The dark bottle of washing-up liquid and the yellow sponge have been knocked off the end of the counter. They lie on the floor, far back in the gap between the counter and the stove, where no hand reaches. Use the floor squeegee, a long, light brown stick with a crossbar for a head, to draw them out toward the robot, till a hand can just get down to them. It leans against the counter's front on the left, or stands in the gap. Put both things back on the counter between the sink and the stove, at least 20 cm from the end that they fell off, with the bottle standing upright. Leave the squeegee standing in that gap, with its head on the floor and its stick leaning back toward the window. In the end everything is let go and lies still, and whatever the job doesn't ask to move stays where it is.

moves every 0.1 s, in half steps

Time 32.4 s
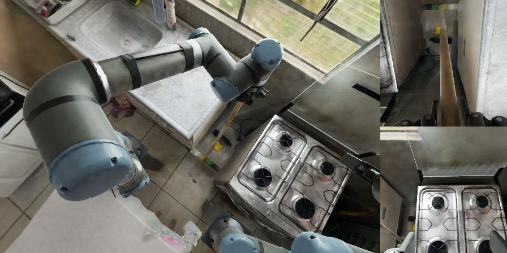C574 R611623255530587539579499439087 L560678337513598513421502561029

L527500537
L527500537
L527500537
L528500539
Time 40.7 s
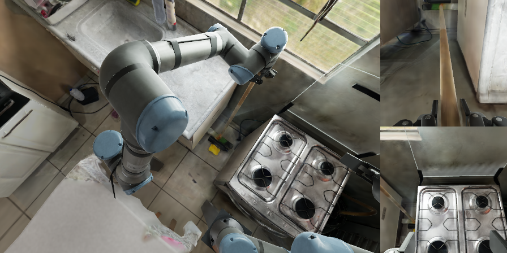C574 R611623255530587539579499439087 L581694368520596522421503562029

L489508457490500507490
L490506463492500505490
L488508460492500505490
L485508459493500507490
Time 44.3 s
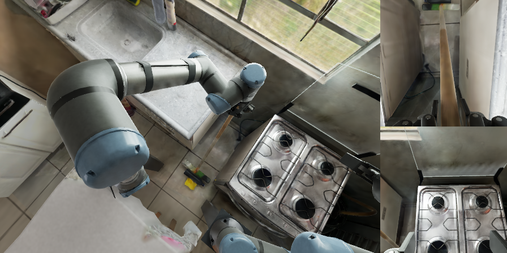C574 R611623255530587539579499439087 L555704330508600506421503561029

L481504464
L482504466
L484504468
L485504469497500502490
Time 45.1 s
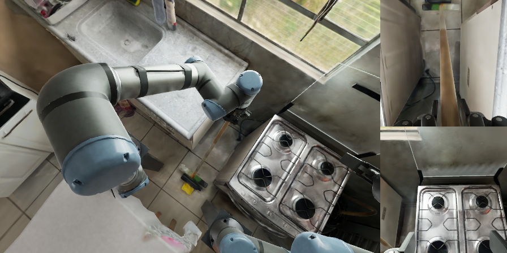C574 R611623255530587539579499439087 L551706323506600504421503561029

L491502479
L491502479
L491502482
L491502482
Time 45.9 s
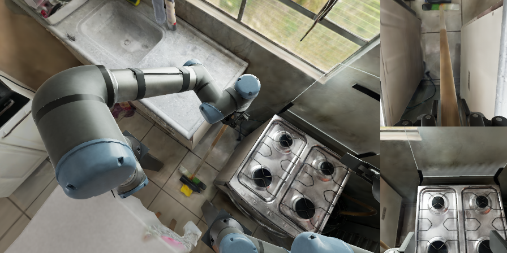C574 R611623255530587539579499439087 L549706320506600503421503561029

L494500487
L495500489
L495500489
L495500489
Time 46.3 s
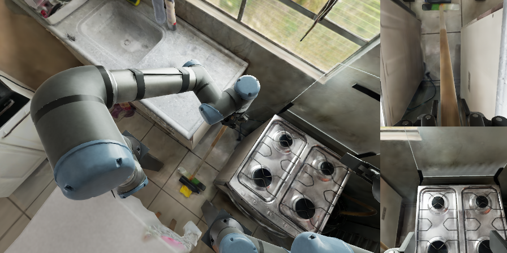C574 R611623255530587539579499439087 L549706319506600503421503561029

L495500489
L497500488
L497500488
L497500488
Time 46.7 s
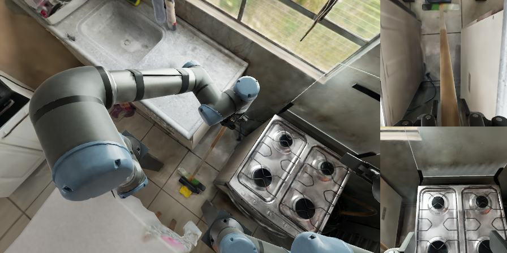C574 R611623255530587539579499439087 L548707318506600503421503561029

L495500489498500501490
L496500491
L496500491
L497500492
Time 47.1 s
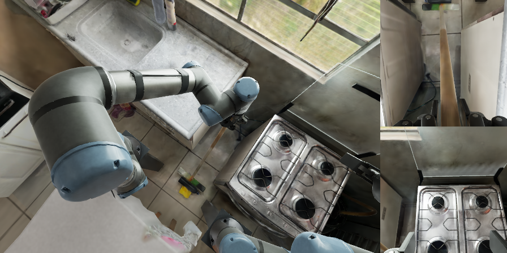C574 R611623255530587539579499439087 L548707317506600503421503561029

L497500492
L498500494
L498500494
L499500496
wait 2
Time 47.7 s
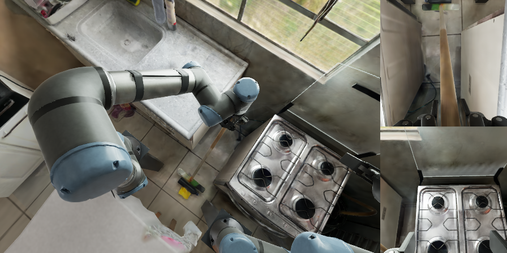C574 R611623255530587539579499439087 L548707316505600502421503561029

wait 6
L505496511
L512492521
L516490532
L519488540
L517490537
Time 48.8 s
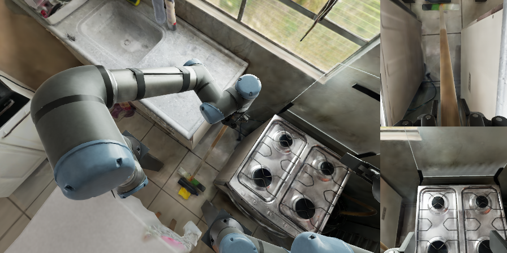C574 R611623255530587539579499439087 L549706319505600503421503561029

L520490537
L521492539
L524492540502500499490
L523490542
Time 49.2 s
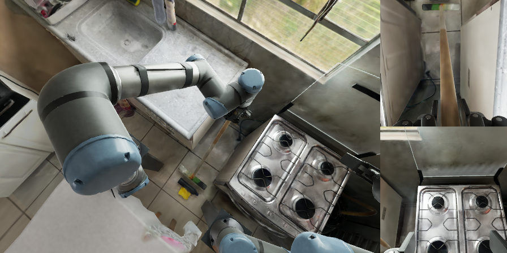C574 R611623255530587539579499439087 L551705323505600503421503561029

L524490544
L524490544
L521492539
L523492538
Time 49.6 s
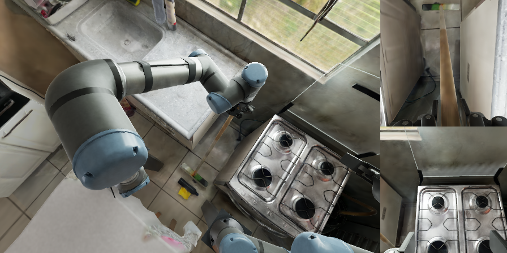C574 R611623255530587539579499439087 L554703328506600503421503561029

L523494538
L525494538502500499490
L527494542
L529494541
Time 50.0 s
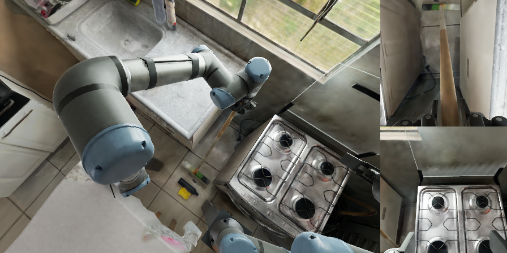C574 R611623255530587539579499439087 L557702332506600503421503561029

L530494542
L529494543
L527494542
L527494542502498499490
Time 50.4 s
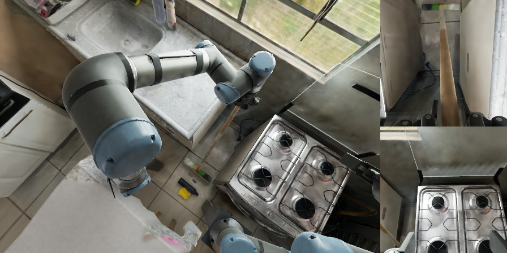C574 R611623255530587539579499439087 L561701337507600504421503561029

L529494541
L529494541
L529496541
L529496541
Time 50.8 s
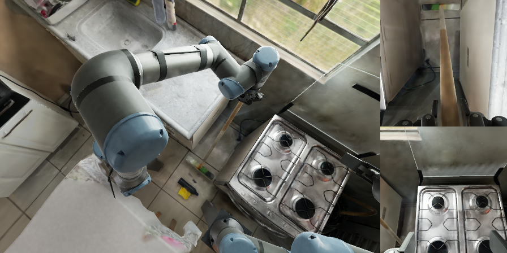C574 R611623255530587539579499439087 L564700342507600504421503561029

L530496542502500499490
L530496542
L528496539
L528496539
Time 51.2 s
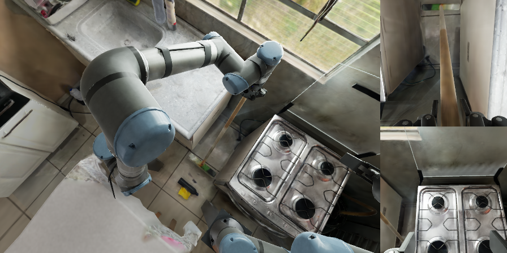C574 R611623255530587539579499439087 L568700346508600505421503561029

L528496539
L529496541
L529494543503500501490
L529494543
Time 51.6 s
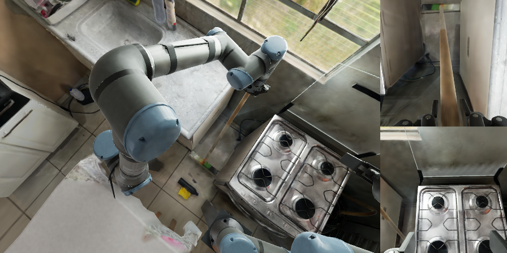C574 R611623255530587539579499439087 L572699351508600505421503561029

L529494543
L526496540
L528498539
L528498539
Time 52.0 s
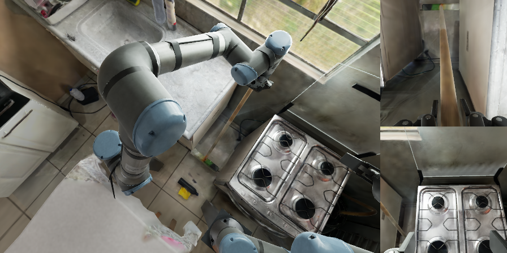C574 R611623255530587539579499439087 L575698355508600506421502561029

L529498541502500499490
L529498543
L529498543
L526500540
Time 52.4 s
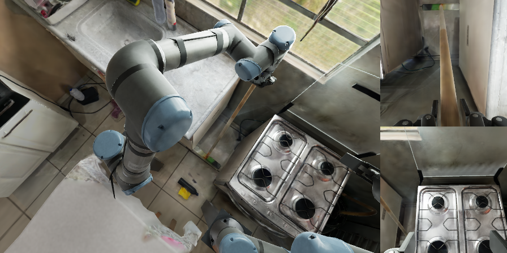C574 R611623255530587539579499439087 L578698360508599506421503561029

L526502540
L525502541
L526504543
L526504543
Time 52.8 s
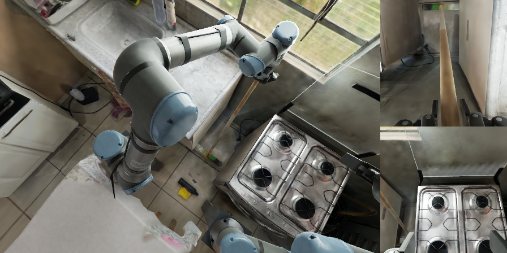C574 R611623255530587539579499439087 L582698364508599507421503561029

L524504540
L520506542502500499490
L519508543
L515510545
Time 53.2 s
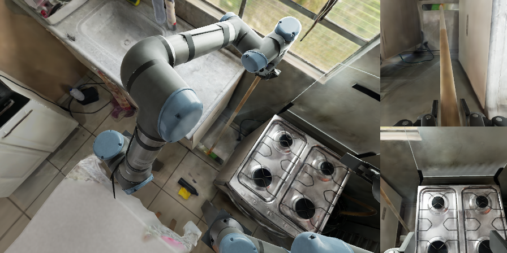C574 R611623255530587539579499439087 L584698369509599507421503561029

L514510543
L508512545
L504514546
L500514548
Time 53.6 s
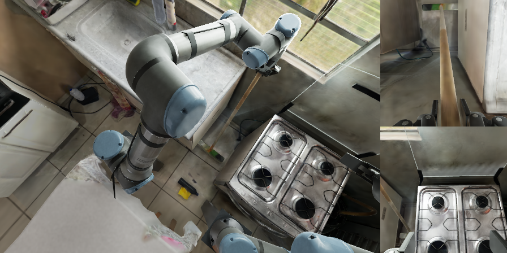C574 R611623255530587539579499439087 L586699374509599507421502561029

L497514543
L498516540
L496516538
L496518538
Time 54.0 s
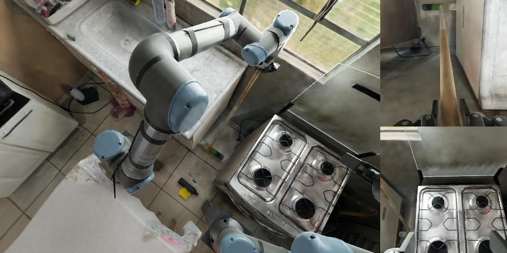C574 R611623255530587539579499439087 L585701379509599507421502561029

L496520538
L502522539498500501490
L509524539
L513524542497500502490
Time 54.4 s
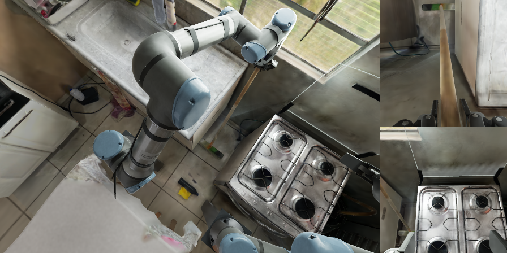C574 R611623255530587539579499439087 L586703383509599507421503561029

L516524539
L513520530497500502531
L507514522497500502531
L503512512497500502531
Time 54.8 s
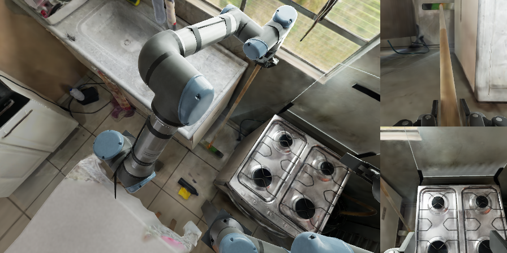C574 R611623255530587539579499439087 L587705387508600506421503561033

L500510507498500501531
L501506504498500501523
L499504503500500500508
L499504503
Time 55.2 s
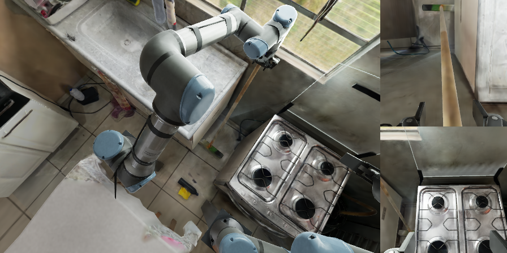C574 R611623255530587539579499439087 L587706387508600505421503561060

hold
hold
hold
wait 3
L492494491500500500528
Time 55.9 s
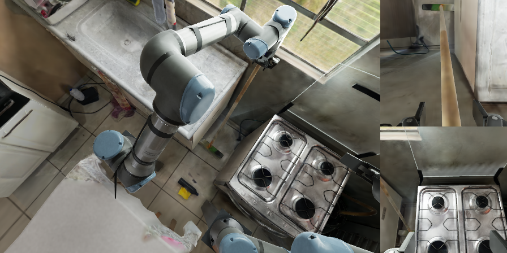C574 R611623255530587539579499439087 L587706387508600505421503561060

L486486483500500500528
L482478476500500500528
L479470471500500500527
L477468469500500500513
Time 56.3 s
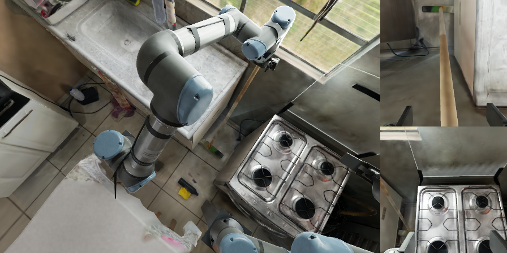C574 R611623255530587539579499439087 L585705385507600505421503561088

L476468468
L475468466
L475466466
L474466464
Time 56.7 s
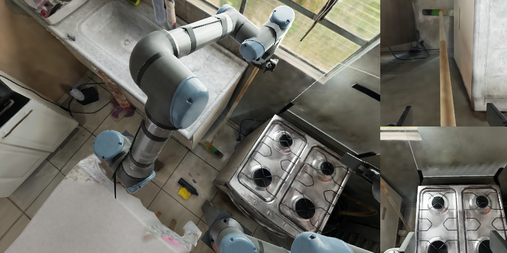C574 R611623255530587539579499439087 L582702381507600505421503561088

L475466466
L482474473
L490480481
L494486487
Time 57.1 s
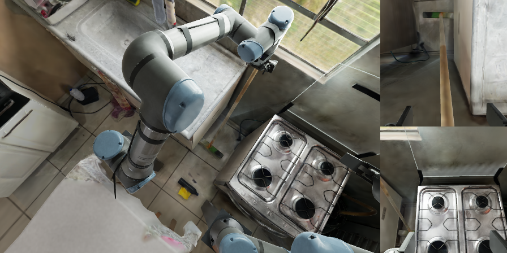C574 R611623255530587539579499439087 L579699378507600505421503561088

L497490492
L499492496
L502496499
hold
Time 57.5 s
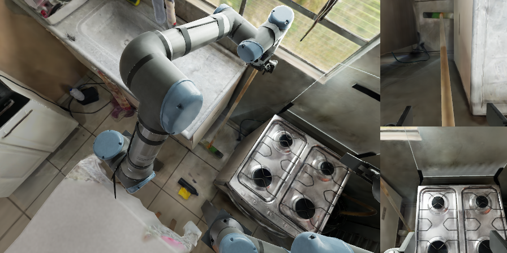C574 R611623255530587539579499439087 L579698377507600505421503561088

hold
hold
hold
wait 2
L500504500
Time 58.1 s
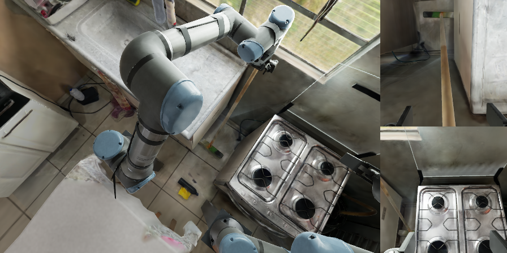C574 R611623255530587539579499439087 L579697377508600505421503561088

hold
hold
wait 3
L491498508500498500500
L468492531500492500500
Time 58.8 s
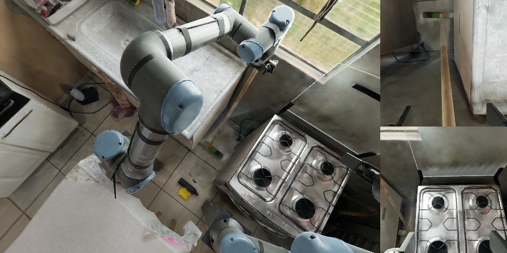C574 R611623255530587539579499439087 L579698378507600505421503561088

L430484565500484500500
L381472607500474500500
L327458645500464500500
L272450674499454503500
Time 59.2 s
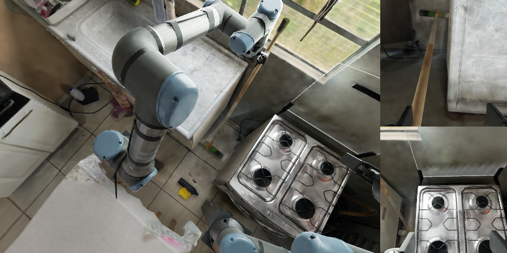C574 R611623255530587539579499439087 L567696389507600505416503553088

L308458641499460503500
L266452649499454503500
L322464605500466500500
L268458617500456500500
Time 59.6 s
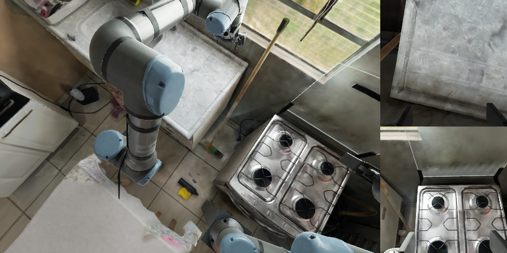C574 R611623255530587539579499439087 L542691406505600506407502538088

L321466584500466500500
L256458598498454501500
L309468570498464501500
L242460577498452501500
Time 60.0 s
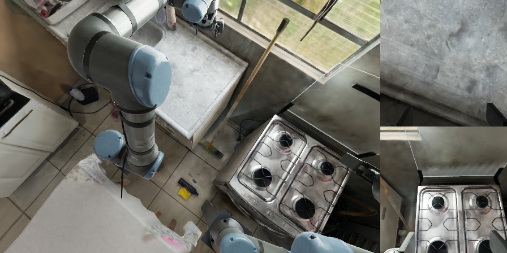C574 R611623255530587539579499439087 L516687418503600506402502522088

L297468555498462501500
L231462553498450501500
L291470535500462500500
L226464524498448501500
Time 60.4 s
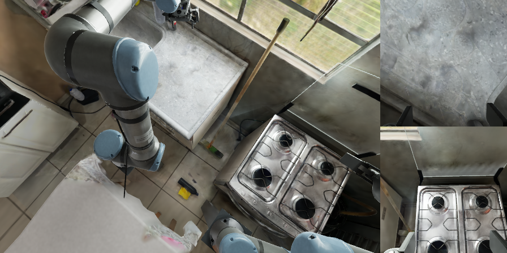C574 R611623255530587539579499439087 L491683424502600506400501506088

L288472513500460500500
L230466498498448501500
L294474492500460500500
L242470471497448499500
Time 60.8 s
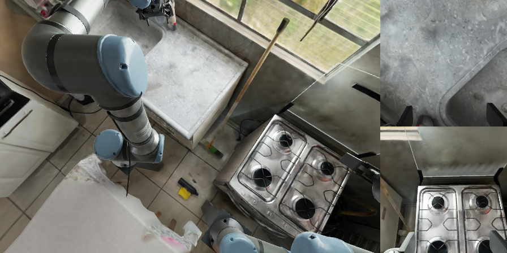C574 R611623255530587539579499439087 L459679425500600505401501485088

L302478472499460498500
L257474447497450499500
L229474420497442499500
L278478428498452501500
